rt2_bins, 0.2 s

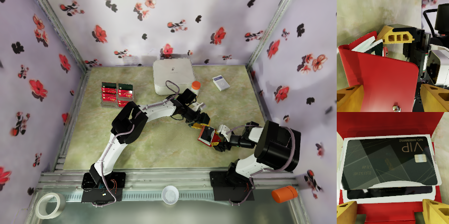R 206 -257 14, 35 74 -58, 90 -44 -1, 65. L 251 -194 80, -37 -78 -50, -21 -45 87, 57. Camera -113 -2 851, 50 -1 -86, -1 -100 0

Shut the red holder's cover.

0 128 128 128 128 128 128 74 127 128 125 128 128 128 88
